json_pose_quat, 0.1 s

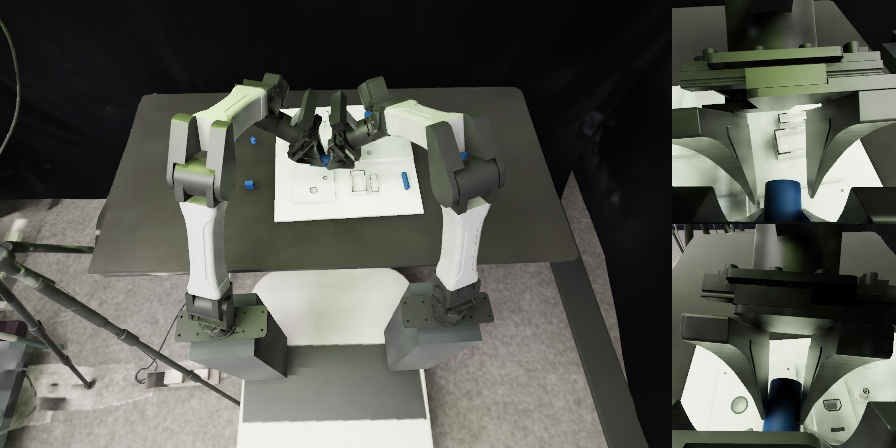R 383 -14 77, 7 83 -55, 100 -8 0, 47. L 389 15 76, -15 -81 -56, -98 18 0, 29. Camera -192 2 830, 46 -2 -89, -6 -100 -1
{"right": {"position": [0.383, -0.014, 0.077], "rotation": [0.320, -0.649, -0.597, -0.347], "gripper": 0.047}, "left": {"position": [0.389, 0.015, 0.076], "rotation": [0.360, 0.566, -0.679, 0.299], "gripper": 0.029}}

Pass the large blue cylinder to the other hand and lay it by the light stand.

{"right": {"position": [0.378, -0.050, 0.076], "rotation": [0.311, -0.668, -0.573, -0.358], "gripper": 0.028}, "left": {"position": [0.395, 0.049, 0.076], "rotation": [0.352, 0.582, -0.665, 0.308], "gripper": 0.018}}
